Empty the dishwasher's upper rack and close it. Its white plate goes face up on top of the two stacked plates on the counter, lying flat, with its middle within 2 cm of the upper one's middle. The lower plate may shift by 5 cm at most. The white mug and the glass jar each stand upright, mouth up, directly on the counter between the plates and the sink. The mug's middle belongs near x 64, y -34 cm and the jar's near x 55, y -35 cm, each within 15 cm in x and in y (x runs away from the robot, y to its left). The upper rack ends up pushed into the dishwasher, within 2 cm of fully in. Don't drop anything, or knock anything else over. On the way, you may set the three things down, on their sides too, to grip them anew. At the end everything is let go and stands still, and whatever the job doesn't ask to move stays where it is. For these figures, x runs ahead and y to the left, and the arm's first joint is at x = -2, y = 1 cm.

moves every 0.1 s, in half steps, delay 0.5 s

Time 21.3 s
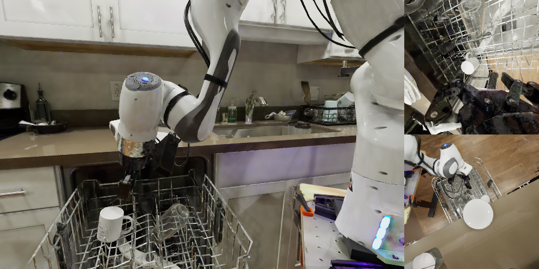C512 R447568393473588538494538408083e541428368

R484586471466506505500
R480588474465510507500
R475586489470518513500
R470584504475524516500
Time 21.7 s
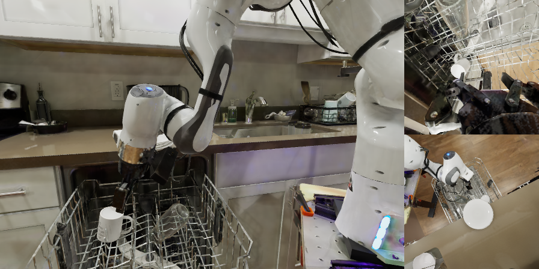C512 R444577390471593523490521403083e537435374

R467572527486532519500
R464560542494540522500
R459550550503544522500
R455544546505546523500
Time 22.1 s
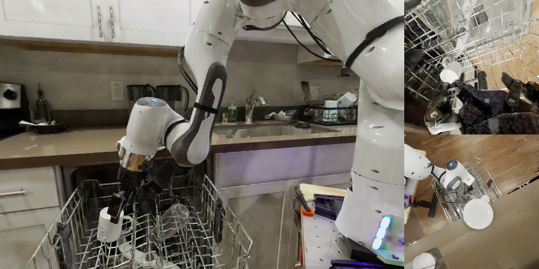C512 R440585389467594508485504401083e533442381

R455544546507546523500
R460548551507544523500
R477548536503530516500
R482546539503528514500
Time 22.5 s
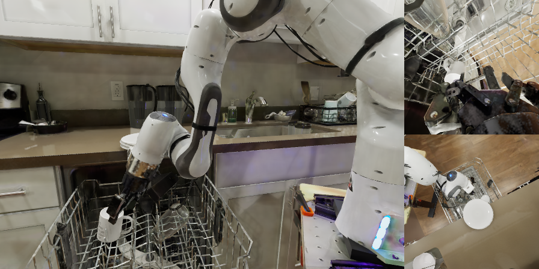C512 R436592398457590507470493405083e526452379

R484542540501528514500
R482538543503530514500
R489538523502520510500
R490538512502518508500
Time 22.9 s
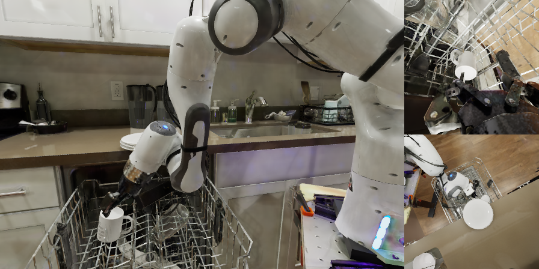C512 R428593407448583522451491414083e518461361

R492538510499516506500
R494534511499516506500
R496534511499514506500
R498534509501514504500
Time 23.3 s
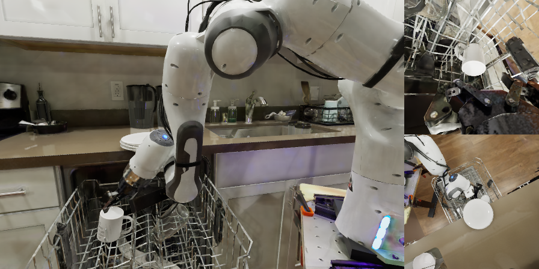C512 R425594415445578530440489421083e515469356

R500534502500512502500
R502534500498510502500
R502534500498512502500
R502532502498512502500
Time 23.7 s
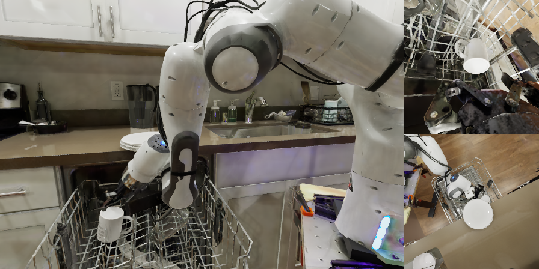C512 R423595419443575535435486425083e514474354

R504532499500508500500
R507532492500506498500
R508532490
R510530490
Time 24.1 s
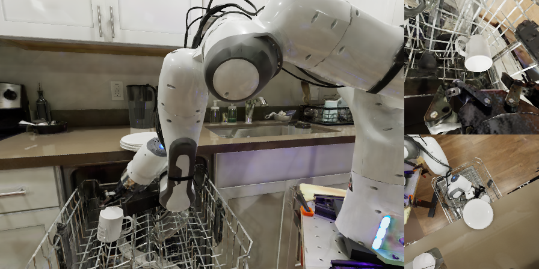C512 R421596421443573538433485428083e514477352

R510530490
R510530490
R510528490
R507520494
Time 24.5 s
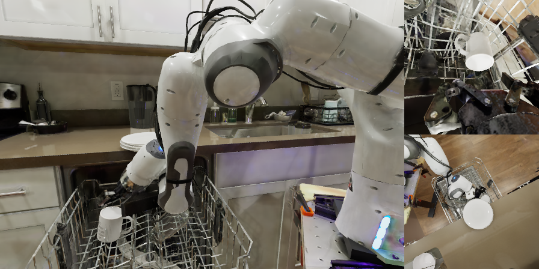C512 R421596422442571540431484429083e514479352

R504510499
R501502504
R499498504
R501496504
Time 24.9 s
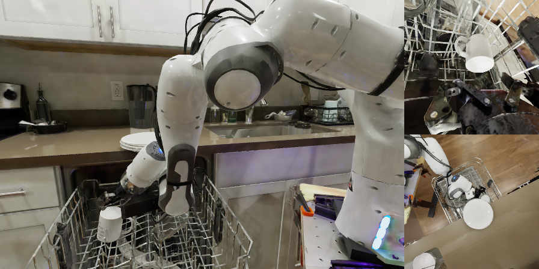C512 R421598422443572540431484430083e513480351

R500498500
hold
hold
R497506503
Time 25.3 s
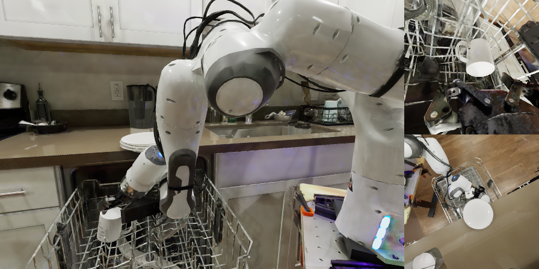C512 R422600421444572540430484431083e513482349

R491512506
R482522510
R475530516496500501500
R473536518
R471538518
R471538518
R473536516
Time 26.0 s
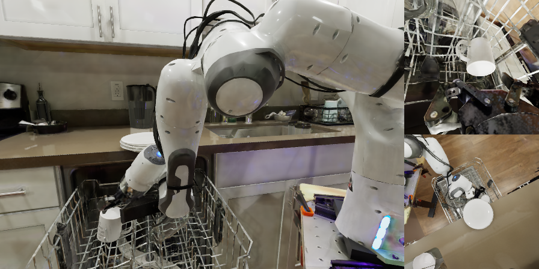C512 R421600422445572541429485431083e513483350

R477528509
R479524508
R481522506
R483524508
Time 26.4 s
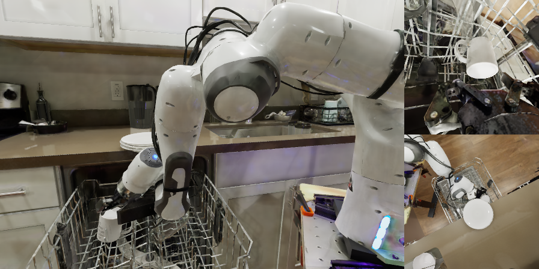C512 R418604424445573541428484432083e513486353

R485522507
R485522507
R485522507
R489518504
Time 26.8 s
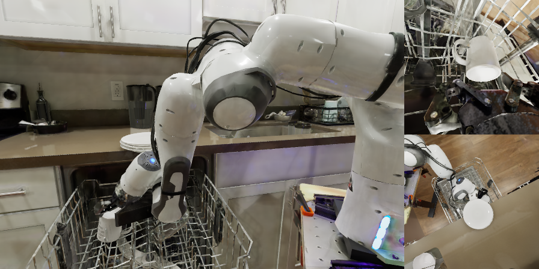C512 R416607426445573541428484432083e513490356

R490514502
R492514500
R494512499
R494512499
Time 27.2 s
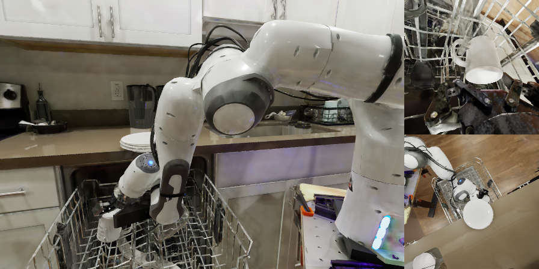C512 R414609427445573541428484432083e513492358

R494512499
R496512499
R497510497
R499510496500496500460
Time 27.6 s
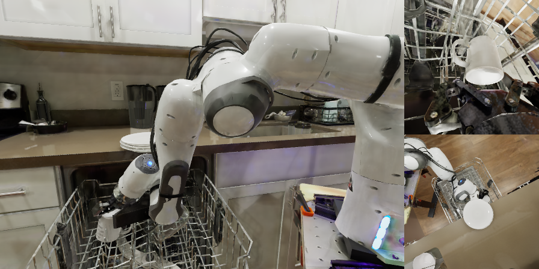C512 R414609427445573541428484433083e513493359

R499508496500496500460
R499508496500496500460
R499508496
R499508496
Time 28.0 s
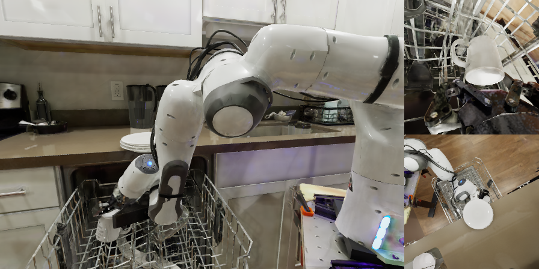C512 R413610428445573541428483432083e513493360

R499508496
R499508496
R499508496
R499508496
R499508496
R499508496
R499508496
R499508496
R499508496
R499508496
R499508496
R499508496
R499508496
R499508496
R499508496
R499508496
R499508496
R499504496503498497490
R501498494505500495490
R500486490510504492490
R501472487517510486490
R505452483523520483490
R508432480527528482490
R514410479528534486490
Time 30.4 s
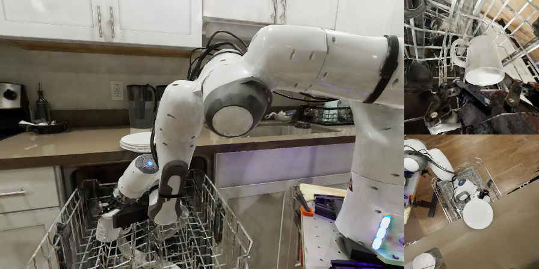C512 R413610428445573541429484432083e513493359

R519392482527540492490
R517372486522536497490
R518360488518532500490
R514344487511518502490
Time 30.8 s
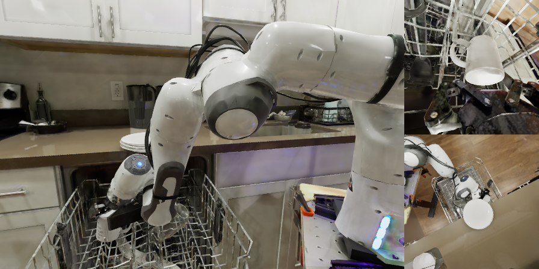C512 R412608426452574548425494434083e513493353

R513332483504508501490
R513320477498498500490
R523358485
R526356476493492497490
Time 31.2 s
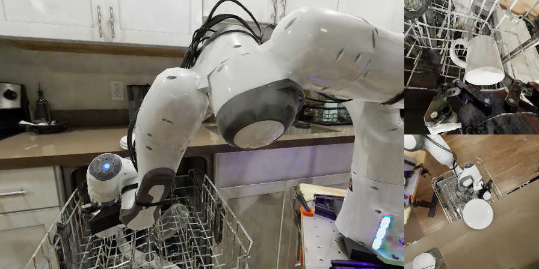C512 R412599421466570562417508445083e515490337

R526352470493486495490
R522340459493480495490
R518328451491478496490
R524366458491484498490
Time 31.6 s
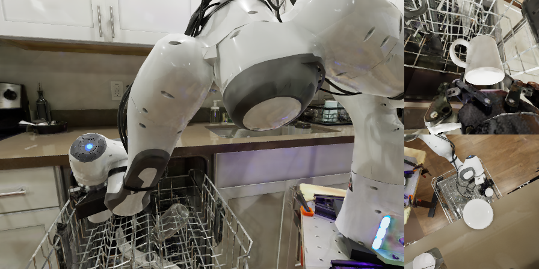C512 R409581418466567566416509446083e517481330

R528368457489482498490
R527376464489480496490
R522372467487474495490
R514380487485468495490
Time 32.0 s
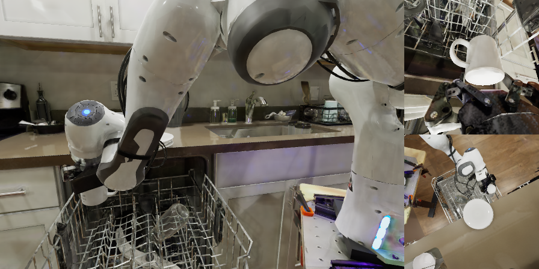C512 R406563414462568562421511440083e520466330

R508390507482462494490
R502408536482456494490
R496418556485452495490
R485422565485450497490
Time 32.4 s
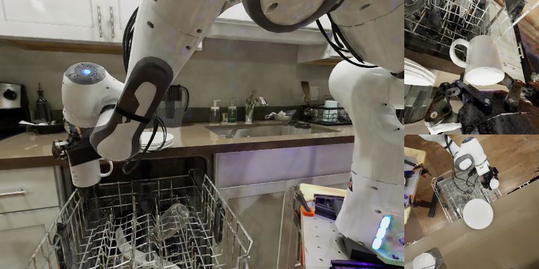C512 R404545410457570557427511432083e525452333

R477424566487448499490
R473438565490452500490
R469454564489458498490
R475474538492470500490
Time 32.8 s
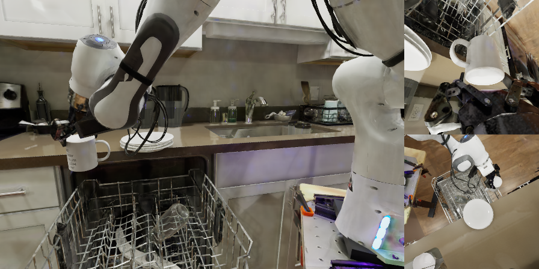C512 R402534412451576543442509419083e530440347

R469494537494476499490
R465512538494480499490
R462520541494482499490
R467516527494488499490
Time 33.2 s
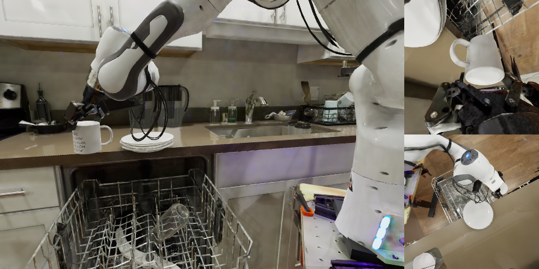C512 R399525426444579526464505407083e535436372

R469514527496490501490
R471512518496492501490
R472510512496492501490
R475510507496492501490
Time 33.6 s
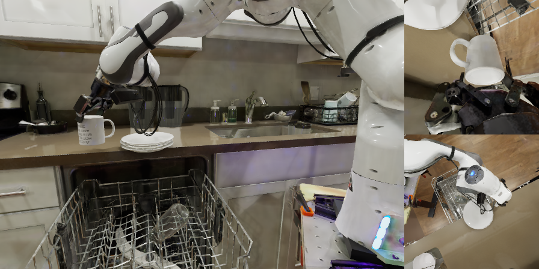C512 R397523436443580517475503403083e537439384

R478508503496494501490
R479508498496494501490
R480506494496494501490
R481506490496494501490
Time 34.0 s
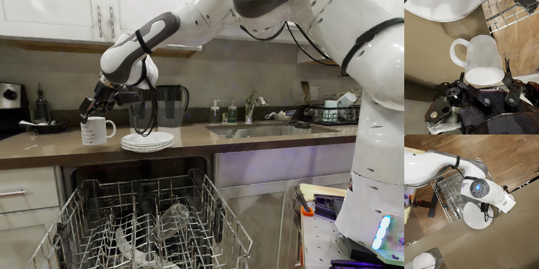C512 R394525444443581514479502402083e535446390

R483506489
R483506489
R484506483
R485504479
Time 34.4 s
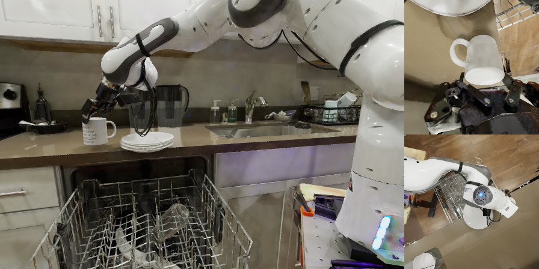C512 R393526449442581512481501402083e534450393

R486504472
R487502470
R489502470
R491502469
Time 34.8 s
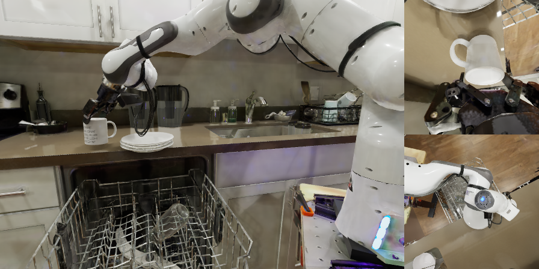C512 R392526452442581511482501402083e533453394

R492502473
R495502478
R498502488
R503502497
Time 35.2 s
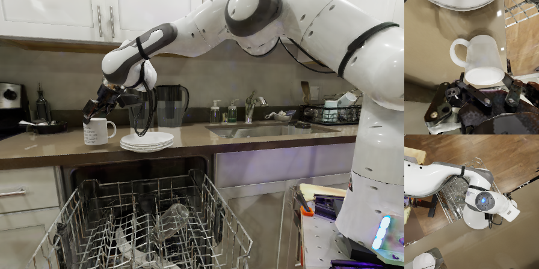C512 R391527453442580511482500402083e533454395

R505502505
R508500507
R505500503
hold
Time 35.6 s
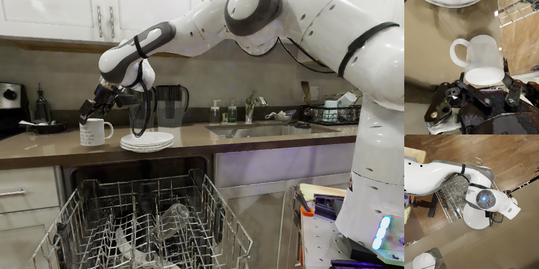C512 R390527449441580509484499401083e532454394

R502498498
R501498496
R502498498
R504498499
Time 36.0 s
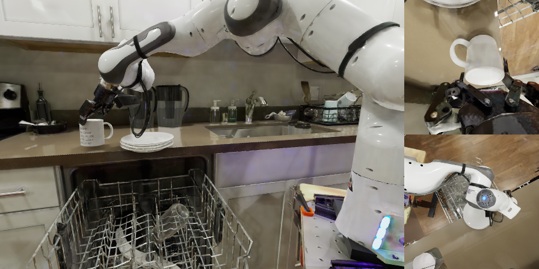C512 R390527449441581509484499401083e532454393

R504498499
R504498501
R504498499
hold
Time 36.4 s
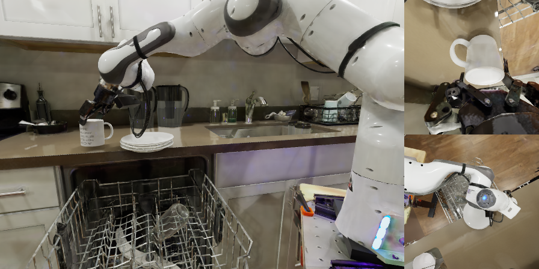C512 R390527449442581509484500401083e532454393

hold
hold
hold
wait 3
R498506502500500498490
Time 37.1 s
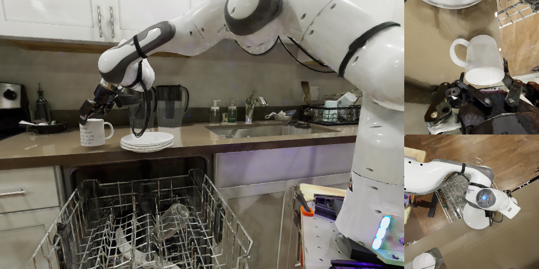C512 R390527449442581509484500401083e532454393

R500514502499500496490
R500520502
R498526502
R498526500499500496490
R494528499
R492530500
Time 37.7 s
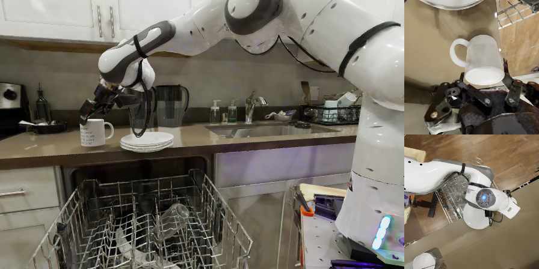C512 R391527449442581509484500401083e532454393

R492524500
R490522500
R490520500
R488516501
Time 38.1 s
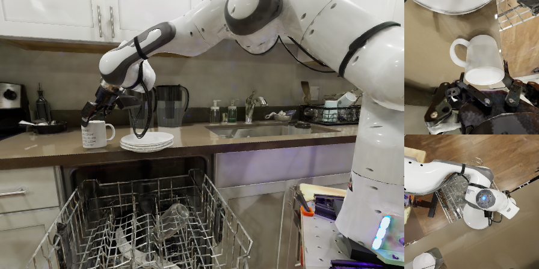C512 R392529449443582509484500401083e532454393

R488516501
R488516501
R488516501
R488516501502500500514
